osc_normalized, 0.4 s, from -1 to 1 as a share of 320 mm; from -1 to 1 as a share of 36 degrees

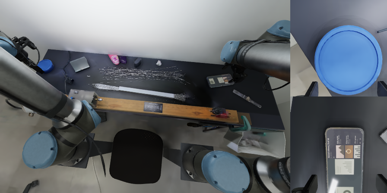R 479 -481 65, 0 0 -100, -97 -26 0, 87. L 420 666 31, 0 0 -100, -48 -88 0, 87. Camera 49 -38 671, 38 3 -93, 10 -99 1

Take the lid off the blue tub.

[0.000, 0.000, 0.000, 0.000, 0.000, 0.000, -1.00, 0.014, -0.008, -0.016, 0.000, 0.000, 0.000, -1.00]
